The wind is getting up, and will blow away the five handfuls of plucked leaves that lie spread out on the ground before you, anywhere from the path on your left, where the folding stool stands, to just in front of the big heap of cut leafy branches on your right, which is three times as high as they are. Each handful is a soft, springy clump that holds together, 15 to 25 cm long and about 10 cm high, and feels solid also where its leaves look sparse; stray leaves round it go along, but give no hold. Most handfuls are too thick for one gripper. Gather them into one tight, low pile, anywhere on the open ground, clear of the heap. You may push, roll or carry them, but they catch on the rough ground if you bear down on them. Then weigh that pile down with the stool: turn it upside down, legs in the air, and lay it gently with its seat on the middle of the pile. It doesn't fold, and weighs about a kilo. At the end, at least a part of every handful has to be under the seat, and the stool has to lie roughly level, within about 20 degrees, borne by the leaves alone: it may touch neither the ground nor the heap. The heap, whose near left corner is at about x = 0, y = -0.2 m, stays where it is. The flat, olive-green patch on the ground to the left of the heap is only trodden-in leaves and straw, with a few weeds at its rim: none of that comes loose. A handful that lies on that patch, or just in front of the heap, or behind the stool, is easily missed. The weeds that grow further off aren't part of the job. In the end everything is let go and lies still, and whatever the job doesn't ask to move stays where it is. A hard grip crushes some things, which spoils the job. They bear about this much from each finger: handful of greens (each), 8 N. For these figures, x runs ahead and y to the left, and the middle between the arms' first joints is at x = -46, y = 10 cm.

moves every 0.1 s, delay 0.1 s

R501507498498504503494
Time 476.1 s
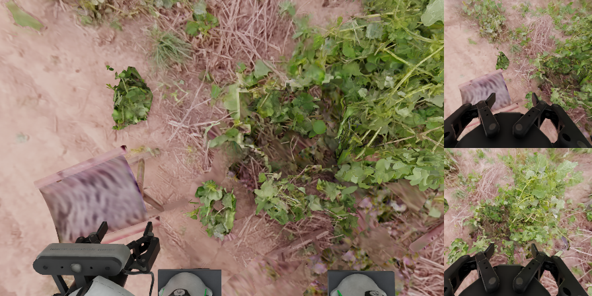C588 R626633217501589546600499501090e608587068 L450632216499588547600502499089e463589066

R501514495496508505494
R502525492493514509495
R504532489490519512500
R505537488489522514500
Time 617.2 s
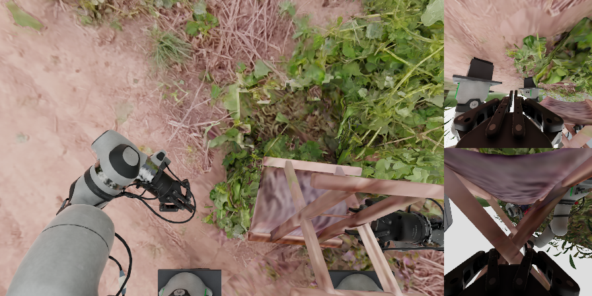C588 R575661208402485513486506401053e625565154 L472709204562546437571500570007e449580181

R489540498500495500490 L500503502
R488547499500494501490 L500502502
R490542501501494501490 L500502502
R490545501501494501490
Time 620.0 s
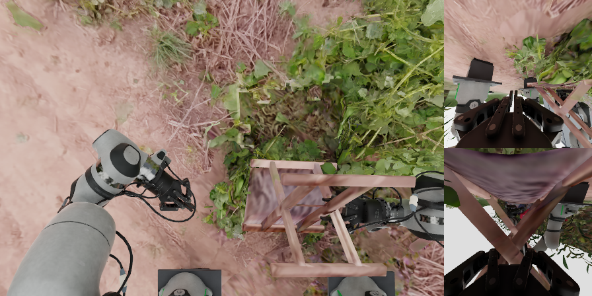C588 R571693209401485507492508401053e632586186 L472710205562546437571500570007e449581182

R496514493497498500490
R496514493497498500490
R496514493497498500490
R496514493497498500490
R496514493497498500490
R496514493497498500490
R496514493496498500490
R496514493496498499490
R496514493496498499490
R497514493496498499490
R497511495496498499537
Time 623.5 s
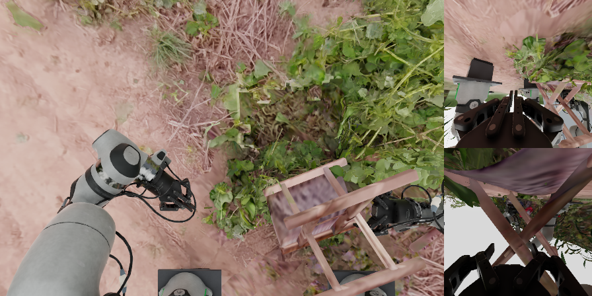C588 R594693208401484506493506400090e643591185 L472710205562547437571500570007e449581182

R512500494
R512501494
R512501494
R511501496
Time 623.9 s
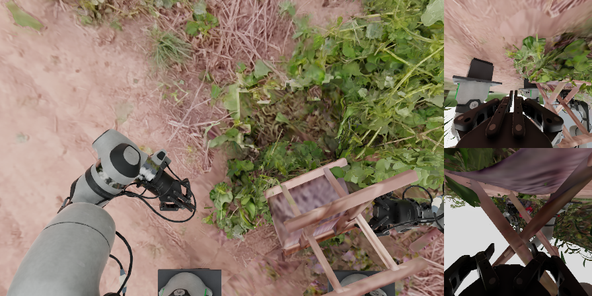C588 R595693207401484505494506400090e643591185 L472710205562547437571500570007e449581182

R508501498
R502502498
R497502497
R494502497
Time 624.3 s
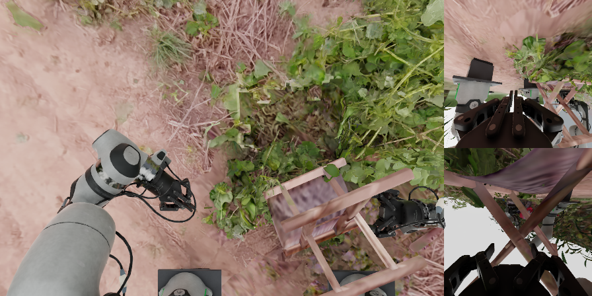C588 R599693207401485506493505400090e644591184 L472710205562547437571500570007e449581182

R494502498
R494502498
R494502498
R495502498
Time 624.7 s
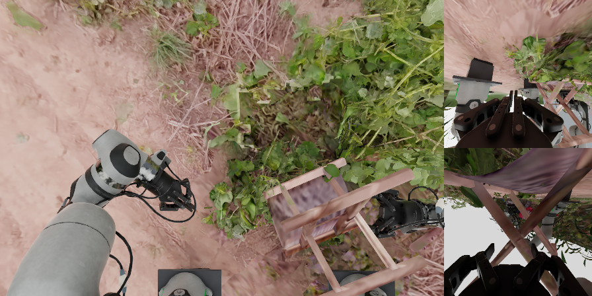C588 R598693207401484505494505400090e644591184 L472710205562547437571500570007e449581182

R496502499
R498502499
hold
hold
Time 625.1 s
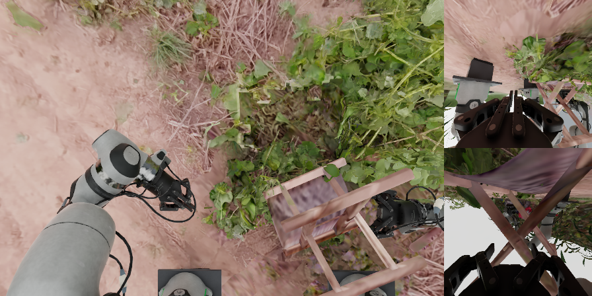C588 R597693206401485504495504400090e643591185 L472710205562547437571500570007e449581182

hold
hold
hold
hold
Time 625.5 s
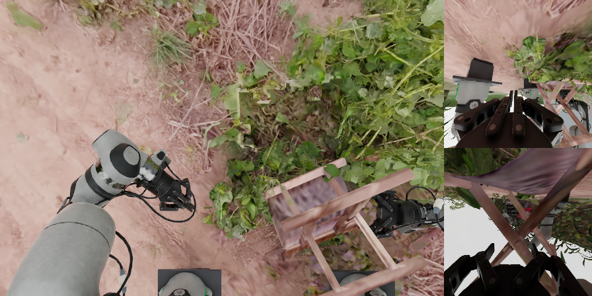C588 R597694206401485504495505400090e643591185 L472710205562547437571500570007e449581182

R500500500501496497500
R500501499503492493500
R499502498505485489500
R499502497507480486500
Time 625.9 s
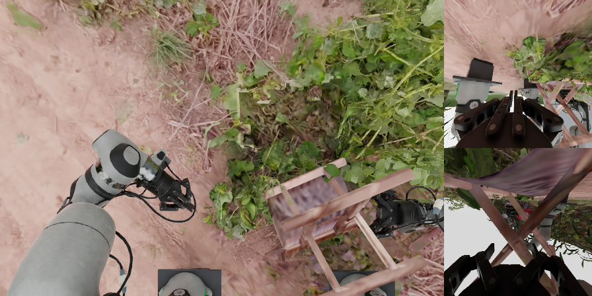C588 R597694206401488502497506400090e642590184 L472710205562547437571500570007e449581182

R496501498506479486500
R494500499505480487500
R490500498503485491500
R489501496501489493500
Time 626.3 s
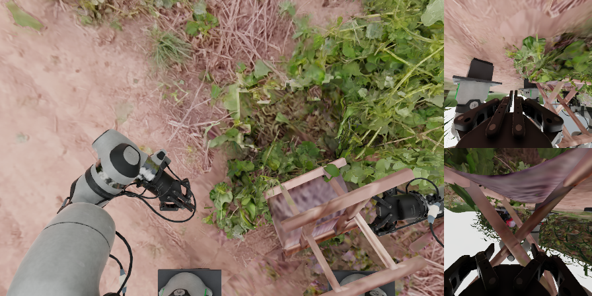C588 R595695205401501484516513402090e637585183 L472710205562547437571500570007e449581182

R490502496499493495500
R494502495498496497500
R494500495498497498500
R494499495498497498500
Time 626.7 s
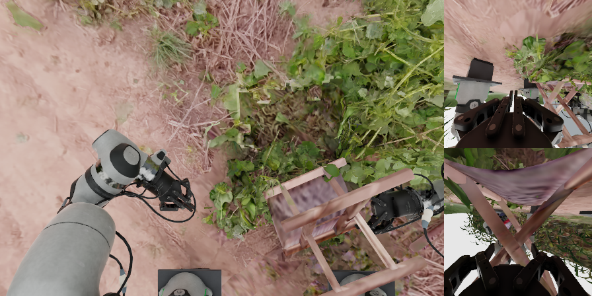C588 R592696204403506477523515404090e633583182 L472710205562547437571500570007e449581182

R492499495498496498500
R491499495499496497500
R491499496499496497500
R494498496499497497500
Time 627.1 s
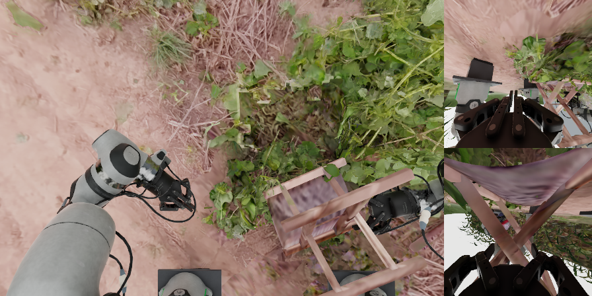C588 R590696203403507476525515404090e633583182 L472710205562547437571500570007e449581182

R497497497498498498500
R499497498
R500497499
R500498499
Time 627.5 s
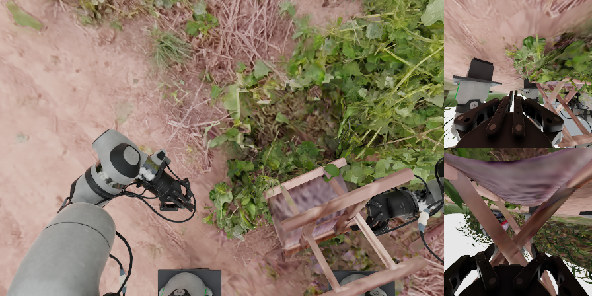C588 R589696203404508474526515405090e632582182 L472710205562547437571500570007e449581182

R500498499
R500498499
hold
R500499499500499499460
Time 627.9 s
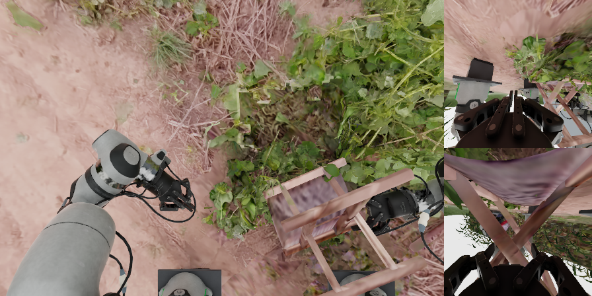C588 R589696203404508474527513405090e631582181 L472710205562547437571500570007e449581182

R500500499500499500460
R500500500500499500460
R499500500500500500460
R500501500500500500460
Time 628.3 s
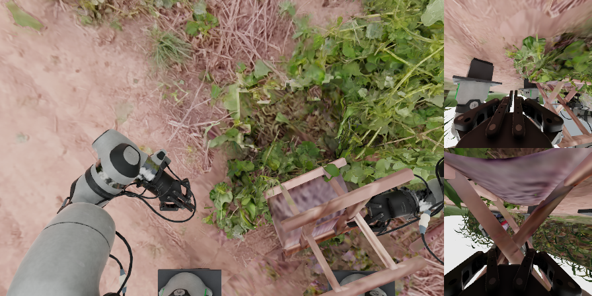C588 R589696203404508473528513405057e631581181 L472710205562547437571500570007e449581182

R500501500500500500460
R500501500500500500460
R500501500500500500460
hold
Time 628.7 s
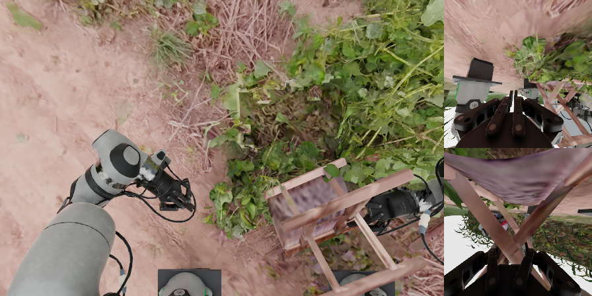C588 R589696203404508473528513405056e631581181 L472710205562547437571500570007e449581182

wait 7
R498491498
R496482496
R494472493
R492463492
R487450491498502502490
R483440491495504504490
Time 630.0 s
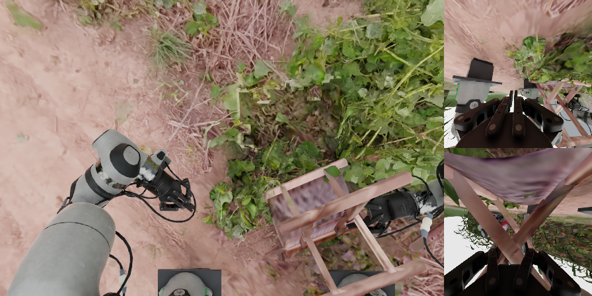C588 R588693202404510473528512405056e630578178 L472710205562547437571500570007e449581182

R477429493493507505490
R472420495491510507490
R476430499494509508490
R474425505494510509490
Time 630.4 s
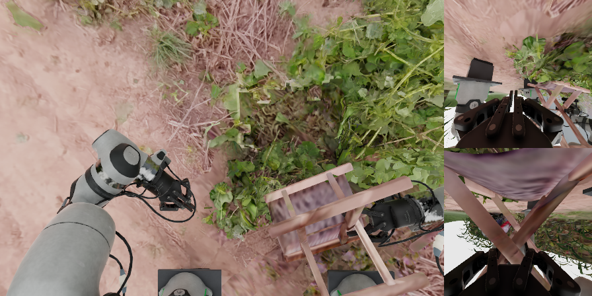C588 R583683199404510475526505404055e627571167 L472710205562547437571500570007e449581182

R473422511493511510490
R478432512494510510490
R477428519497515510490
R476425526499521509490
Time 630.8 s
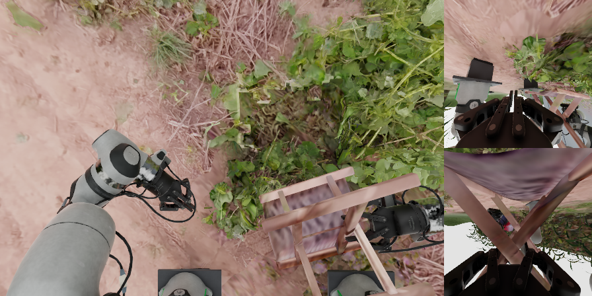C588 R577671200402508482518499402055e623565154 L472710205562547437571500570007e449581182

R481434523500519509490
R480431530502521508490
R479428537502524507490
R482438533502520507490
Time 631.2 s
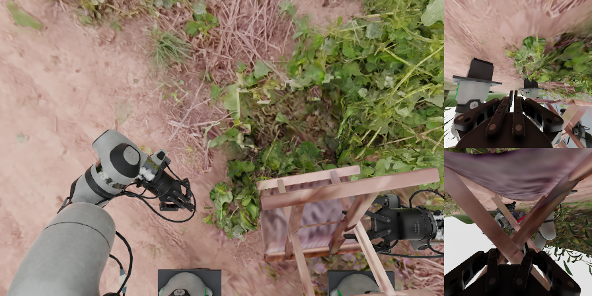C588 R572660207400506500500498400055e619561140 L472710205562547437571500570007e449581182

R482436540503520506490
R482434547503522506490
R486442541503518507490
R487445540504515507490
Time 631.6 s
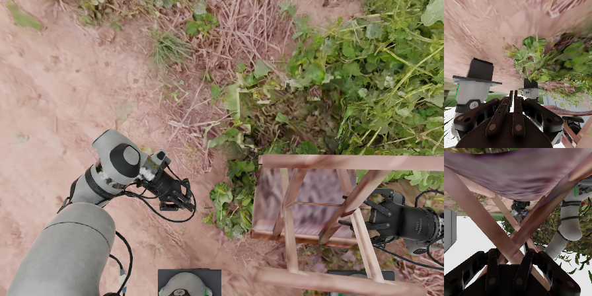C588 R567651219402507520480499402055e615560125 L472710205562547437571500570007e449581182

R489448540504513508490
R490449549504514508490
R492452542504512508490
R492452546504511508490
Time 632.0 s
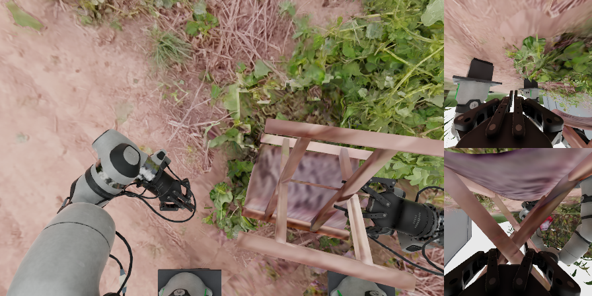C588 R563647229406508533467500406055e612560119 L472710205562547437571500570007e449581182

R492451549504511508490
R492450551504511508490
R492450550504510508490
R494454539504507509490
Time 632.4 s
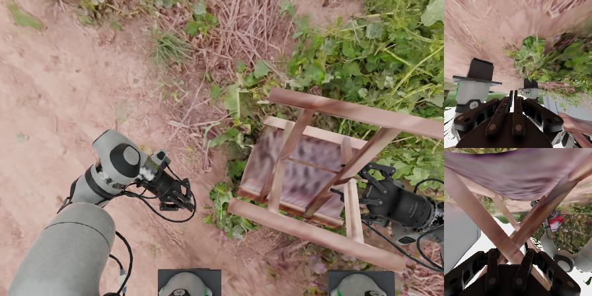C588 R561644238410509542458500409055e612560119 L472710205562547437571500570007e449581182

R495457536504506509490
R496459534504506509490
R496461535504506509490
R495461534505505508490
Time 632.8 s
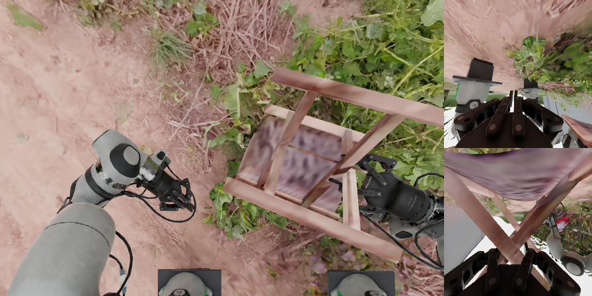C588 R560642244412508547453500412055e611560120 L472710205562547437571500570007e449581182

R495461533505504508490
R496461532505504508490
R496461531505504508490
R496461530505504508490
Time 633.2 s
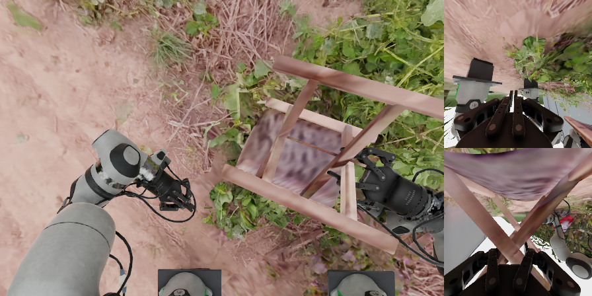C588 R559641248414508550450500413055e611560121 L472710205562547437571500570007e449581182

R496461529505504508490
R497461526506503508490
R497461523506503508490
R498462521506502508490
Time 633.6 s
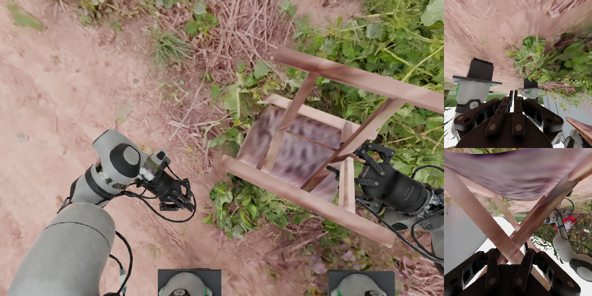C588 R559641250414509551449499414055e611560123 L472710205562547437571500570007e449581182

R498462520506502508490
R498463520506502508490
R498463520506502508490
R498466517505501507490
